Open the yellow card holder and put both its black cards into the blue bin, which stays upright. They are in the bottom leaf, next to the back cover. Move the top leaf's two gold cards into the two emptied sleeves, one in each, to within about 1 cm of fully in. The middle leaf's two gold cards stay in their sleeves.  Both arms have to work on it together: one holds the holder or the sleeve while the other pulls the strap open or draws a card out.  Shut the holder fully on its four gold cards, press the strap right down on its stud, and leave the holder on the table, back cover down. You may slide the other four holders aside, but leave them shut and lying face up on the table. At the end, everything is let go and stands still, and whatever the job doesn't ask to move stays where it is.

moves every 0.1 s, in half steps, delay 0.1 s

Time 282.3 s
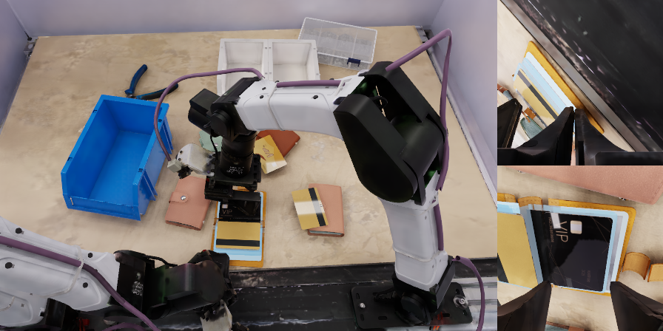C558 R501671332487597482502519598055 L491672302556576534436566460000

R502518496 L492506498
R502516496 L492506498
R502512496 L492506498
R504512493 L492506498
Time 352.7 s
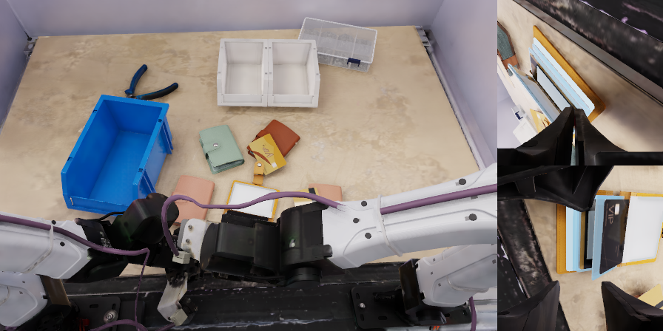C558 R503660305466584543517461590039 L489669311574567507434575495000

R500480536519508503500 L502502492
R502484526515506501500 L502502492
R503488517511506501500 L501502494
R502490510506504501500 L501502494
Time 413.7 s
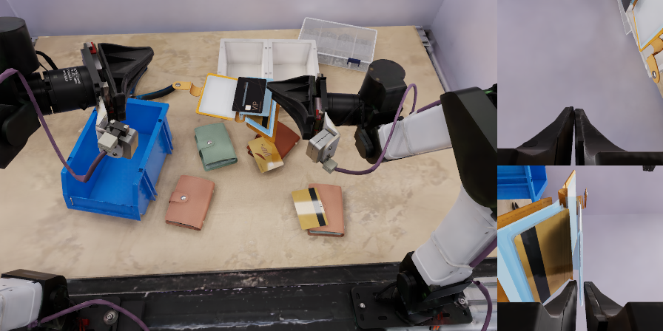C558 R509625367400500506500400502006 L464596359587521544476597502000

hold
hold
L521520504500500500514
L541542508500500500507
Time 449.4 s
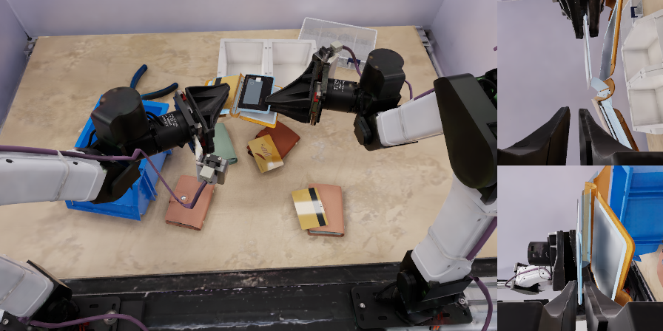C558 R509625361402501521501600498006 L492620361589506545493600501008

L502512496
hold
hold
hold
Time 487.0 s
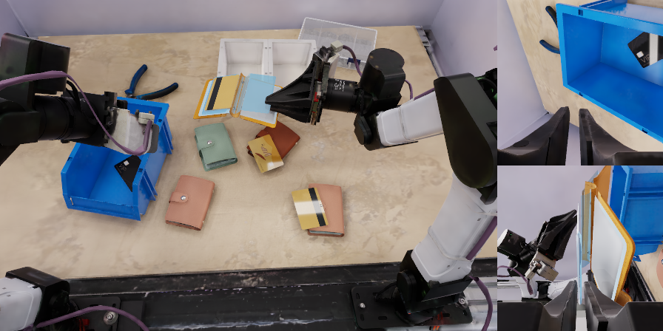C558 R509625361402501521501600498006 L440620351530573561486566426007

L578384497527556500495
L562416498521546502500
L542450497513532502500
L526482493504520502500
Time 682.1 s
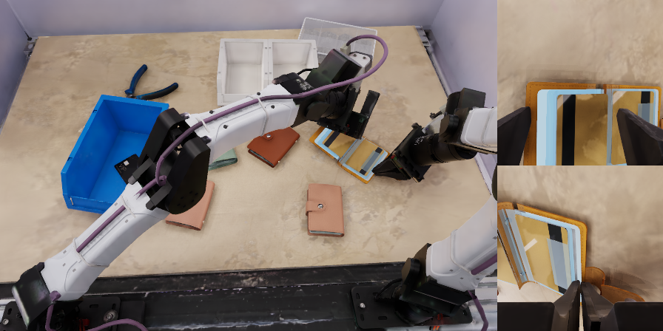C558 R573675354469586540567550445000 L556665379557566549577477441079

R496508491 L504510502
R496508491 L504510502
R496508491 L505502503499500493500
R496510491 L504496500497498489500
R496510491 L502492496494498486500
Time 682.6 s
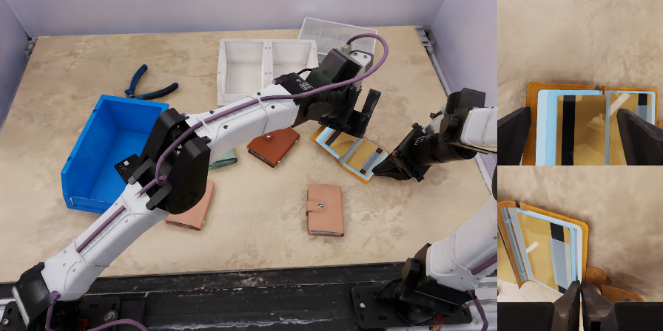C558 R573675354469586540567550445000 L557664379558564550577476441079

R496510491 L501484494491496482500
R496510491 L505478491489498478500
R496510491 L505476489487498478500
R496510491 L505480491486498479500
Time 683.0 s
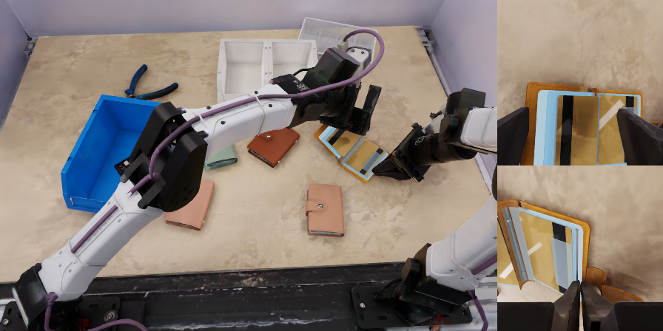C558 R573675354469586540567550445000 L558661379562560550576471442079

R496510491 L493484501489494483500
R496510491 L478488525497488492500
R496510491 L461488550504484497500
R496508491 L453486570510480503500
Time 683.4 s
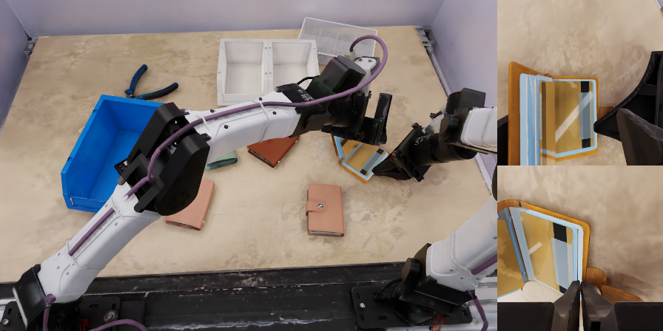C558 R573675354469586540567550445000 L565660368573557538567454441079

R496510491 L449490573511480505500
R496510491 L446492574512480508500
R496510491 L446492574512478508500
R496508491 L450494567512480508500
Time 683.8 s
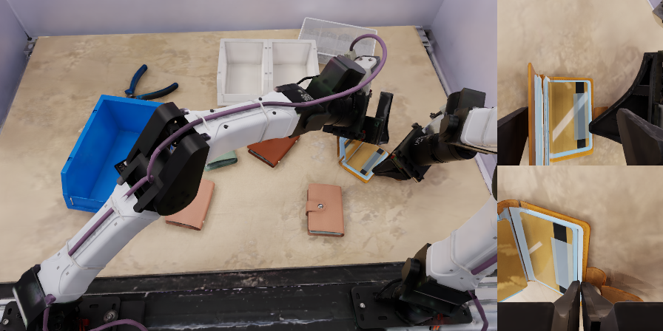C558 R573675354469586540567550445000 L565659368574556538566453441079

R496510491 L456498559510482507500
R496510491 L470504541508488506500
R496510491 L487510516505494507500
R496508491 L500514496
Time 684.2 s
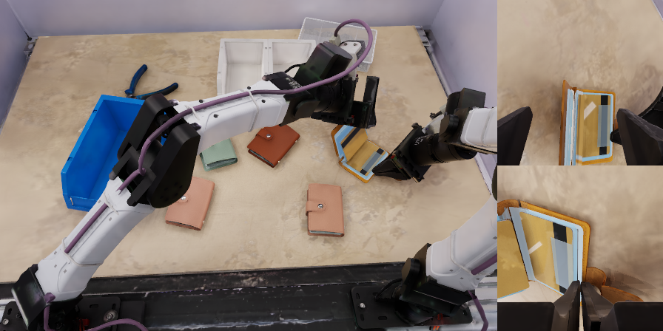C558 R573675354469586540567550445000 L559656377570555546571456445079

R496508491 L505512489
R496510491 L506512488
R496510491 L507510486
R496510491 L507510486
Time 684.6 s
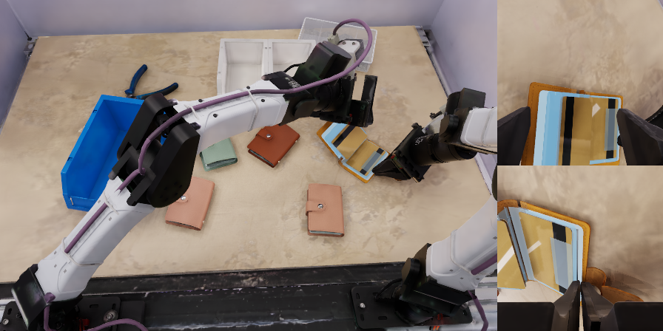C558 R573675354469586540567550445000 L558657378568555549573459445079

R496510491 L505510489
R496508491 L505510491
R496508491 L501510494
R496508491 L499508497
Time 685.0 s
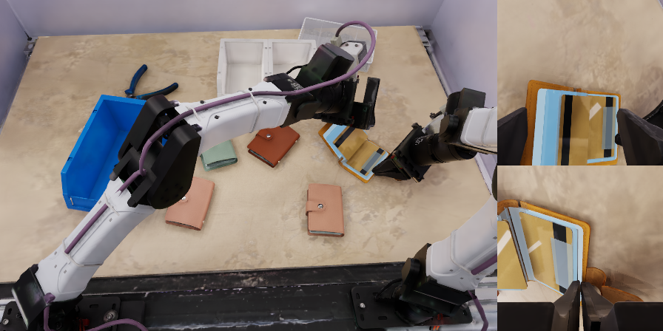C558 R573675354469586540567550445000 L559657377568555548572459445079

R496510491 L500508500
R496508491 L500506500
R496508491 L499506502
R496510491 L501504503
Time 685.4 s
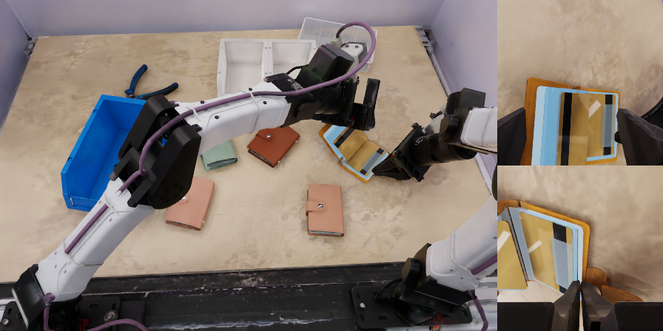C558 R573675354469586540567550445000 L559657376568556547572459444079

R496510491 L500504504
R496508491 L500504504
R496510491 L500504504
R496510491 L500506504
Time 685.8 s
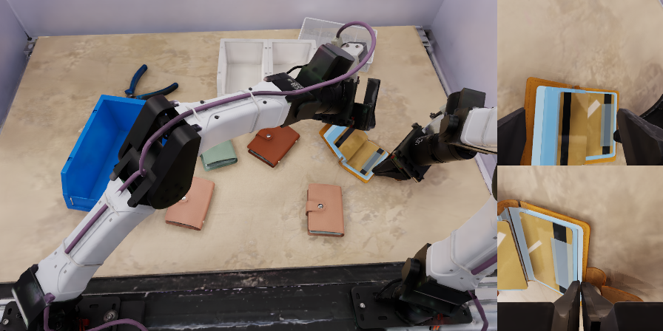C558 R573675354469586540567550445000 L559657376568556547572458444079

R496508491 L498506504
R496508491 L498508504
R496508491 L498506504
R496510491 L499504502
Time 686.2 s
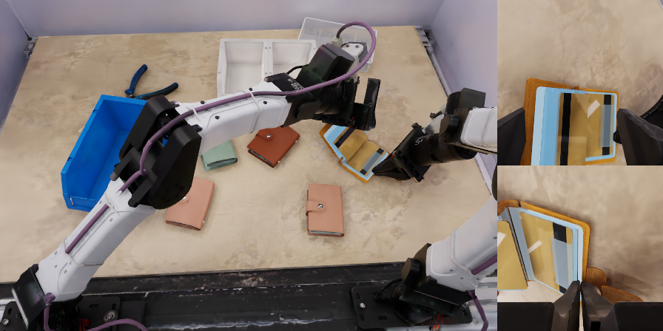C558 R573675354469586540567550445000 L559657376569556547572458445079

R496508491
R496508491
R496508491
R496508491
R496508491 L504490497493500492500
R496508491 L509482491483502485500
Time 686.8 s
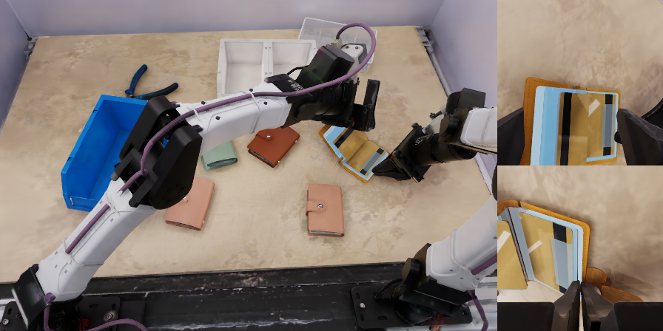C558 R573675354469586540567550445000 L559658376568556546572458445079

R496508491 L515476480476504481492
R496508491 L522472471470508476492
R496510491 L526472462472510476487
R496510491 L524480463476508481492
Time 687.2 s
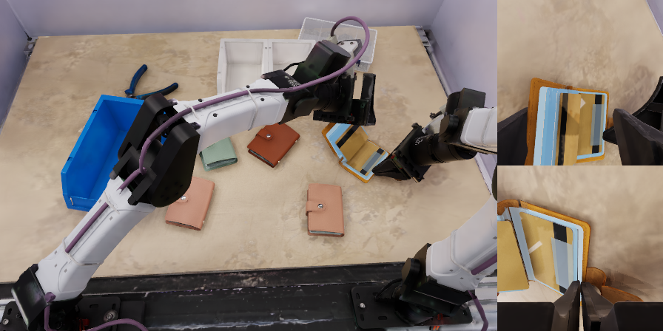C558 R573675354469586540567550445000 L560656375572555542569448449070

R496508491 L520484465480508485494
R496508491 L515486476488506489500
R496508491 L515486476491506491493
R496510491 L516486477495504493493
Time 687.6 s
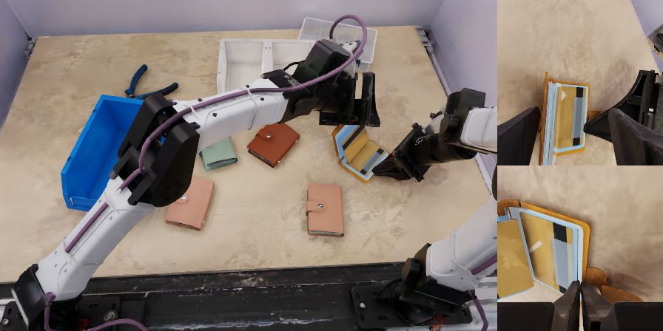C558 R573675354469586540567550445000 L562655372576554536565440453063

R496508491 L518488473496504494495
R496508491 L519488472496506494500
R496508491 L518488473496506494500
R496510491 L514490478497506496500
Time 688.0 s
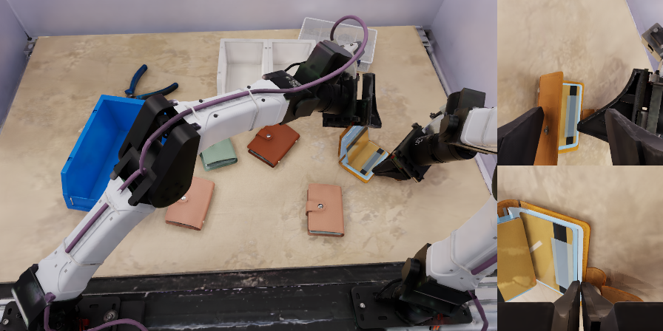C558 R573675354469586540567550445000 L564654371577554534564437455057

R496510491 L509490482
R496508491 L507490486
R496508491 L506490488
R496510491 L506490488
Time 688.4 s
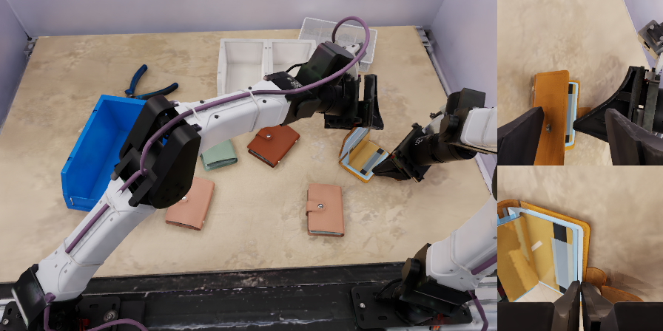C558 R573675354469586540567550445000 L564654370578553533563437455057

R496510491 L506492488
R496508491 L505492489
R496508491 L503492495
R496508491 L501492498
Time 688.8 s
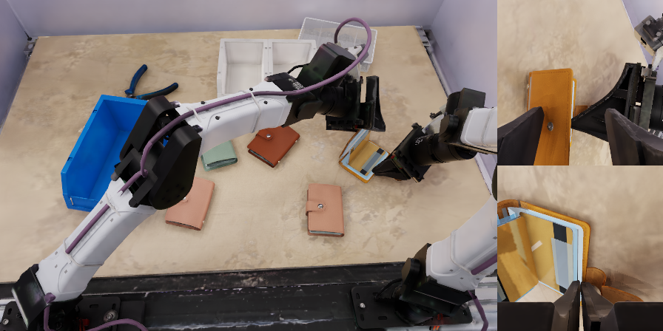C558 R573675354469586540567550445000 L565654368578553532562436454057

R496510491 L499492502
R496510491 L498494504
R496510491 L498494504
R496508491 L498494504
R496508491 L498494504
R496508491 L498494504
R496510491 L498494504
R496508491 L498494504
R496508491 L498494504
R496510491 L498494504
R496510491 L498494504
R496508491 L499494502
R496508491 L500494500
R496508491 L500494500
R496510491 L500496500
R496508491 L499496502
R497498489 L499496502
R498486490 L500496500
R506470485 L501496498
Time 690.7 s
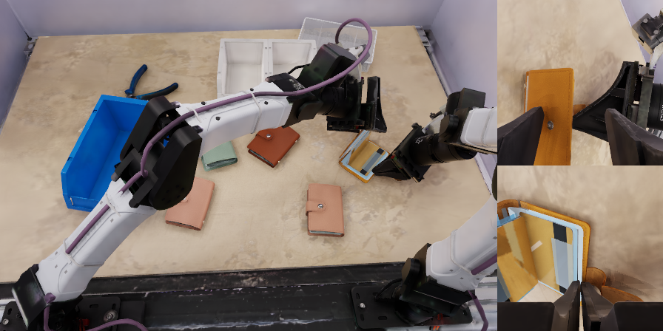C558 R573675354469586540567550445000 L565654368579553532562436454057

R512454481 L502498496
R523436478 L507502490
R536418487 L515504480
R556422488508498497514 L521508472
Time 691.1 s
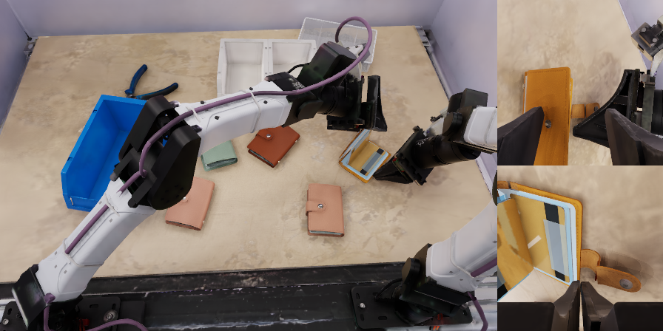C558 R573672350468588536567548443000 L565653368579553532561436454057

R561436482508498497507 L525506468
R548454480504496500506 L522506471
R539462482504492502500 L516508477
R532462490506490501505 L513512484
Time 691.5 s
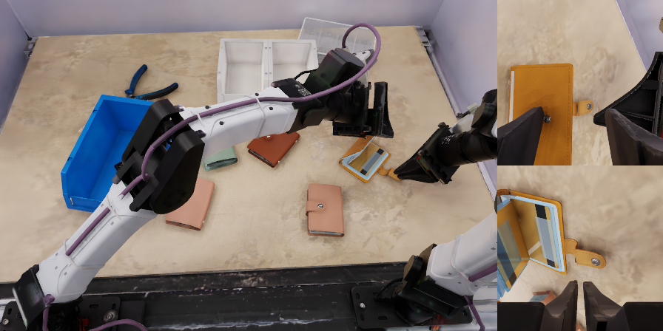C558 R582667347470588537566547441005 L568653363579553531561436453057

R532464494508492502505 L508512488
R532470494508494502500 L510510489
R525474495507494504500 L510510489
R516476499505494503500 L510506489
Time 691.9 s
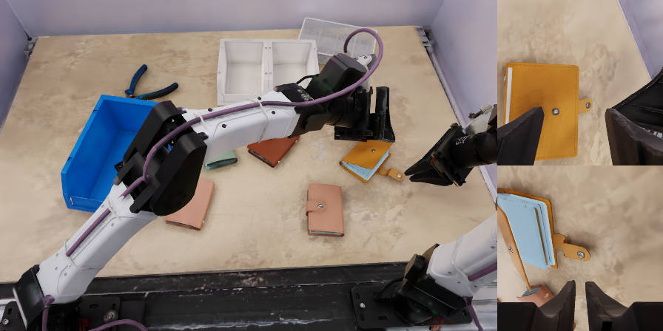C558 R586665345470588537567547442009 L569655362579553531561436453057

R509476505505494503500 L511508488
R505476507508496502500 L510514485
R504476509508496502500 L511518483
R504476509508496502500 L512518481
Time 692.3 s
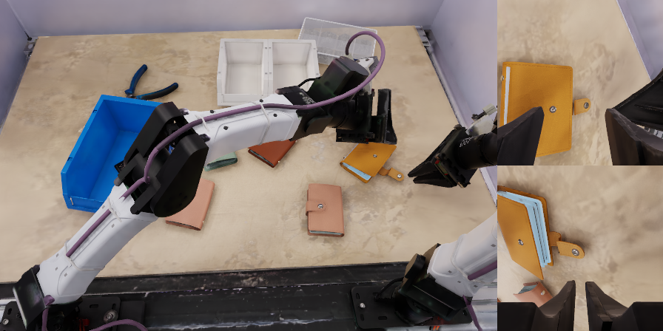C558 R587665344470588536567547443009 L570656361579553531561436453057

R504476509508498502500 L511508488
R504478509506498501500 L509504491
R504484506 L506504496
R501490503 L504506497
